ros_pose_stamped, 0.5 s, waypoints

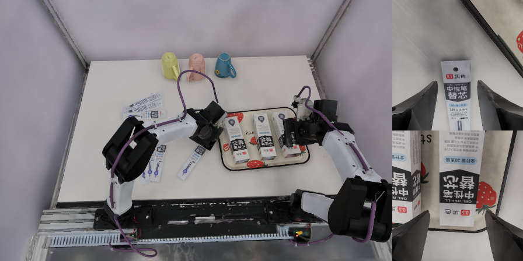R 253 -336 89, 47 7 -88, 14 -99 -1, 73. L 278 7 28, 26 -20 -94, -60 -80 0, 49. Camera -115 39 907, 46 0 -89, -3 -100 -1
right_pose: {position: {x: 0.2528, y: -0.3356, z: 0.0888}, orientation: {x: -0.967, y: -0.068, z: -0.245, w: 0.020}}
right_gripper: {position: 0.0726}
left_pose: {position: {x: 0.2783, y: 0.0068, z: 0.0280}, orientation: {x: 0.935, y: -0.314, z: 0.159, w: 0.053}}
left_gripper: {position: 0.0488}

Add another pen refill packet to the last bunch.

right_pose: {position: {x: 0.2524, y: -0.3353, z: 0.0883}, orientation: {x: -0.967, y: -0.066, z: -0.245, w: 0.020}}
right_gripper: {position: 0.0734}
left_pose: {position: {x: 0.2696, y: 0.0471, z: 0.0780}, orientation: {x: 0.949, y: -0.267, z: 0.162, w: 0.037}}
left_gripper: {position: 0.0495}
